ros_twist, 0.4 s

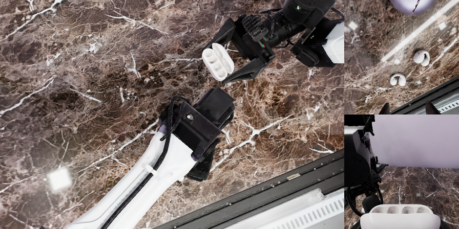R 299 -60 180, -16 99 0, 99 16 -2, 68. L 144 65 73, -21 4 -98, -62 -78 10, 41. Camera 135 98 757, 18 -7 -98, -37 -93 0

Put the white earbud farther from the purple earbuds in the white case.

right_twist: {linear: {x: 0.000, y: 0.000, z: 0.000}, angular: {x: 0.00, y: 0.00, z: 0.00}}
right_gripper: {position: 0.027}
left_twist: {linear: {x: -0.011, y: 0.006, z: -0.022}, angular: {x: 0.11, y: 0.00, z: 0.00}}
left_gripper: {position: 0.042}
